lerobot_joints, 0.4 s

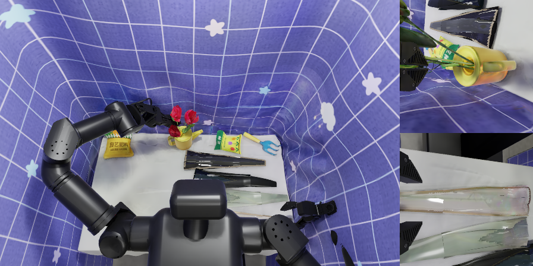R joints -95 -144 116 -129 -10 -16 80, 112 -393 101, 1 48 -88, 100 -2 0, 62. L joints 47 136 41 -102 -95 -16 29, 528 94 230, 21 -68 -70, 97 22 8, 3. Camera -101 -5 1235, 50 -1 -87, 0 -100 1
{"right_j1.pos": -95.2, "right_j2.pos": -144.3, "right_j3.pos": 116.1, "right_j4.pos": -128.7, "right_j5.pos": -10.5, "right_j6.pos": -16.4, "right_j7.pos": 80.5, "right_grip.pos": 57, "left_j1.pos": 47.4, "left_j2.pos": 136.0, "left_j3.pos": 41.1, "left_j4.pos": -102.3, "left_j5.pos": -95.2, "left_j6.pos": -15.5, "left_j7.pos": 29.0, "left_grip.pos": 3}

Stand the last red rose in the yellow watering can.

{"right_j1.pos": -95.2, "right_j2.pos": -144.3, "right_j3.pos": 116.1, "right_j4.pos": -128.7, "right_j5.pos": -10.5, "right_j6.pos": -16.4, "right_j7.pos": 80.5, "right_grip.pos": 58, "left_j1.pos": 51.2, "left_j2.pos": 136.5, "left_j3.pos": 40.2, "left_j4.pos": -101.4, "left_j5.pos": -96.8, "left_j6.pos": -12.7, "left_j7.pos": 27.1, "left_grip.pos": 0}
